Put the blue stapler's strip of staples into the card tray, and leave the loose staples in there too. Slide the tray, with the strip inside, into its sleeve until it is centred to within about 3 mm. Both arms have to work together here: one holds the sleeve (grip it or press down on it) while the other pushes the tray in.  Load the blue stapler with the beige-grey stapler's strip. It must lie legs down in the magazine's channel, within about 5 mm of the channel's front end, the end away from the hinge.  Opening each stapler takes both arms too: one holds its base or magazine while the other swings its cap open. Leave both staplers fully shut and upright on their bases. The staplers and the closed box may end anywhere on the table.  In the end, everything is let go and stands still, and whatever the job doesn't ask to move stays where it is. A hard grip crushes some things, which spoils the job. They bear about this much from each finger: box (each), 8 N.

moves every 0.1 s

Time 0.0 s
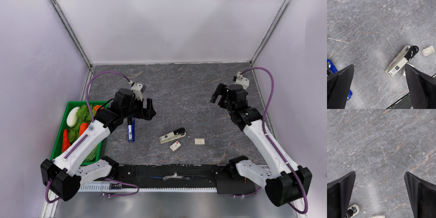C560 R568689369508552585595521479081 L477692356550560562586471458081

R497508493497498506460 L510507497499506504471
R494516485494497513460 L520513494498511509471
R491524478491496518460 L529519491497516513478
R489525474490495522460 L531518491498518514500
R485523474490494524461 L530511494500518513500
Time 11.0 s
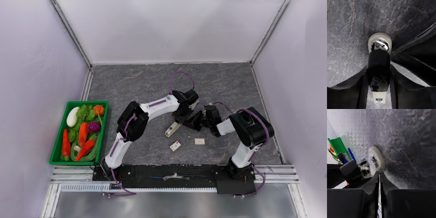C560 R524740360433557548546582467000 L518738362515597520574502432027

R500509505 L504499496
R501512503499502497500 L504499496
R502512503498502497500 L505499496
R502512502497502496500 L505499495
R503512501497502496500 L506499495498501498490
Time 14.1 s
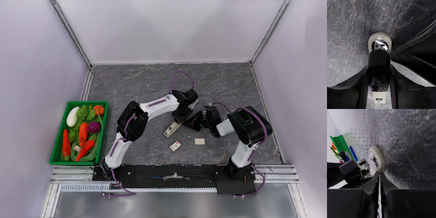C560 R524740359431554548544584468000 L517737361515597518573501432027

R511499495 L504501501
R510494499499502496500 L502501503
R508490503498502494500 L500500505
R507490504498502494500 L499500507
R505490507500502496500 L497500509503498501490
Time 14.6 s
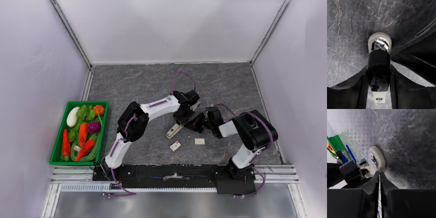C560 R526740356434558547546581464000 L520737358518597515572497431027

R502491511502501498500 L494501511504497502490
R501491511503501499500 L493501512504497502490
R501491511504501499500 L493501511504497502490
R501491511504501499500 L493501511504498502490
R501491510504501499500 L493501510504498502490
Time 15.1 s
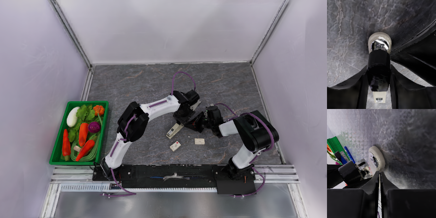C560 R527740357435561546548579463000 L521737359519597516572497431027

R500491508504500500500 L493501508503498503490
R500492506503500501500 L493502505502499503490
R501498501 L491502502501499504490
L491502501501500504490
L492502501500500504490
L492502501500500504490
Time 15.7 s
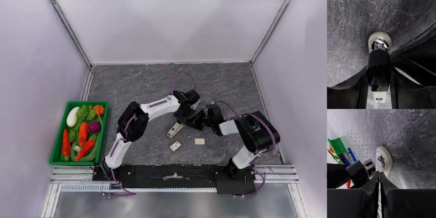C560 R527738359435559549548581466000 L521737360520596518573498432027

L492502500500500503490
L493502499
L494502498
L494502498
L495502498
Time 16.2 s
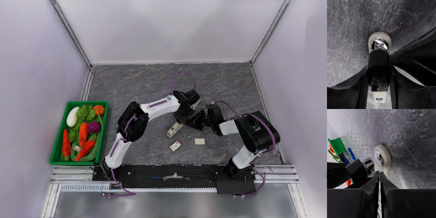C560 R527738359435559549548581466000 L520737361518597519573499432027

L496502498
R500501498 L497502498
R500502498 L498501498
R501502498 L499501498
R501502499
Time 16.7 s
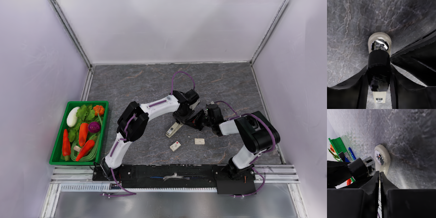C560 R526737359435558549548581466000 L519737361517597518573500432027

R501502498
R501502498
R498503502
R495505506499502500500
R494506506
R494508506
R495509507
R494509507
R494510506
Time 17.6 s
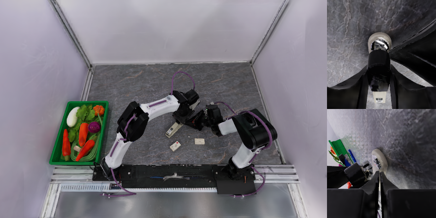C560 R526739360435558549546581465000 L519737360517597518573500432027

R494511506
R495509505
R496512503
R497515501
R497516500498500497500
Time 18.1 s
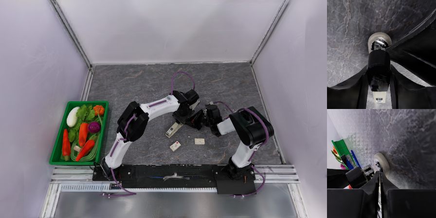C560 R525740362434555550544583467000 L519737360517597518573500432027

R498515498498500496500
R499515497497500496500
R500516496496500495500
R500516496496500495500
R500516496496500495500
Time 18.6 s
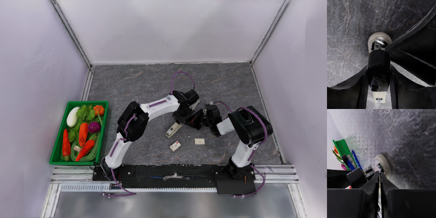C560 R524740362433554551544584469000 L519737360517597518573500432027

R500515496496501495500
R502515496495501495500
R503515495495501495500
R504515495495501495500
R504515495495501495500
R504515495495501495500
R504515495495501495500
R504515495495501495500
R504515495495501495506 L501495500503500497506
R504515495495501495500 L500491501507499493500
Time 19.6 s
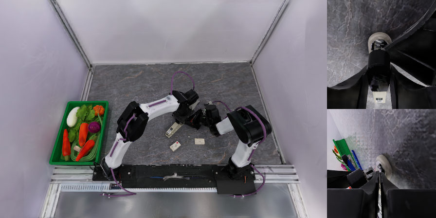C560 R523740363432553551544585470000 L519737360518597519573500432027

R504515495495501495500 L500487500510499491500
R506515495495502495500 L501484501511499489500
R508515496495503495500 L503482503513499488500
R509515497495503495500 L503481503514499487500
R507511498495503495517 L503479503514499487500
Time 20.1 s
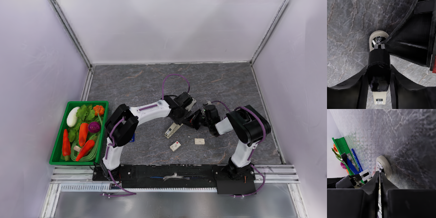C560 R522740362432553550544585470001 L517733359530590530573498432027

R505509499495503495517 L502480503514499488500
R506509499495503495515 L501481502514499488500
R509514497494504494505 L502480501514499487500
R510514496495504494500 L503480500515499487500
R510514497495504494500 L503480500514499487500
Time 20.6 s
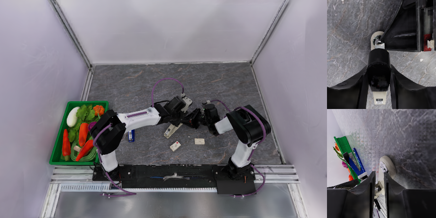C560 R521738363431552550543585471012 L515727358542579544573498432027

R510514497495504494500 L500477497513499489500
R511514497495504494500 L497474494511499490500
R511514497495504494500 L494472491507499494500
R511514497495504494500 L492472489504500497500
R510514496495504494500 L490474487501499499500
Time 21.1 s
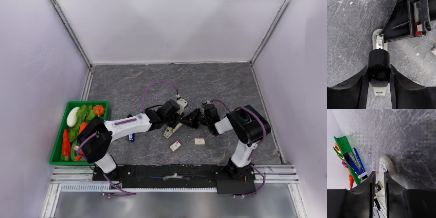C560 R521738363431552550543585471012 L512720355548572550573499432027

R510514497495504494500 L489477485500499500500
R511514497495504494500 L486479482499499500500
R511514497495504494500 L485481480498500501500
R511514497495504494500 L483485478497500502500
R510514497495504494500 L482489477496500504500
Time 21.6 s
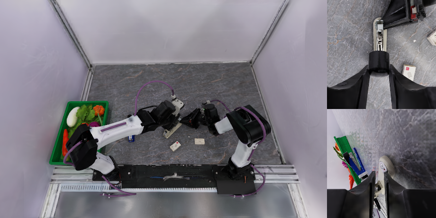C560 R521738363431552550543585471013 L506713349547573549573499432028

R511514497495504494500 L481493476495499505500
R511514497495504494500 L480496474493499506500
R511514497495504494500 L478501473492500507500
R511514497495504494500 L477505471491500508500
R511514497495504494500 L476509470490500509500
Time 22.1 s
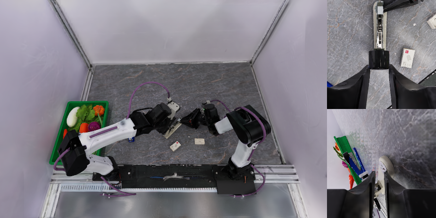C560 R521738363430552549543585471013 L499710342543578546574499432027

R511514497495504494500 L475513469489500510500
R510514496495504494500 L474517468488500511500
R510514496495504494500 L472521467488500511500
R510514497495504494500 L472527467488500512500
R511514497495504494500 L474529469488499510500
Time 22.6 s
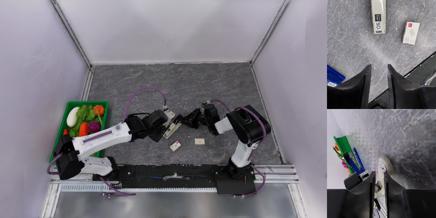C560 R521738363431552550543585471012 L489715331535586537572500431023

R511514497495504494500 L481525477491498507506
R511514497495504494500 L485522482493498505500
R500500500500500500500 L500500500500500500500
L500500500500500500506
L504496504
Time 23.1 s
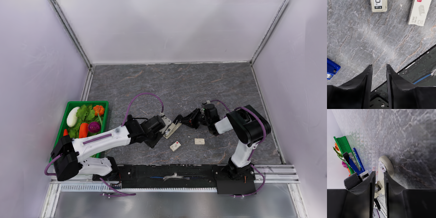C560 R521738363431552550543585471012 L484721326529591531572500431019

L505496503
R502501500 L505497503501500499506
R502501500 L505498503
R502501500 L505498503
R502501500 L505498503501500499506
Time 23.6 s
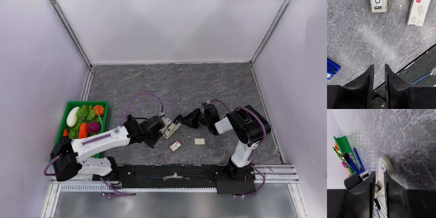C560 R521738363431552550543585471012 L484721326530590531572500431014

R501501500 L505498503
R502502499499500500487 L505498503501500499540
R503503499499500500487 L505498503501500499540
R504502499500500500492 L505497503501500499535
R502499498 L504497503501500499506
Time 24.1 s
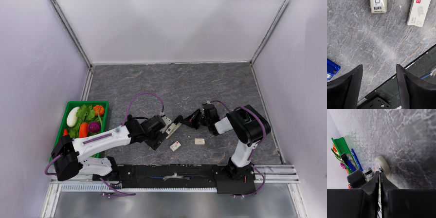C560 R521740362432554549544584469000 L484721326529590531572500431053

R502499498 L503497502
R502499498 L502499501
R507499494 L501500501
R512498490
R519496485 L500490501
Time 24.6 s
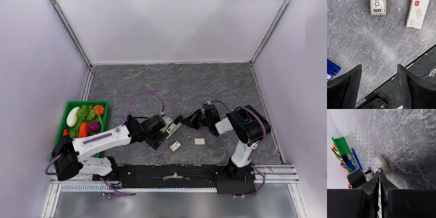C560 R523740362432553550544585470000 L485720326530590531572500431055

R523493480 L500480500
R525490477 L499481500
R523487477 L495489497
R512480487503496504500 L490500495498500503500
R504472493504496504500 L489504494498500504500
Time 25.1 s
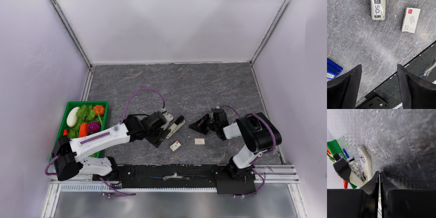C560 R534742355438560549548580463000 L487715328533589533572499431055

R497467496504496505500 L491503495498500503500
R495463499505496505500 L492503495498500503500
R494465503506497506500 L492502496
R494468505505497505500 L494502496
R494469508506498505500 L496501497
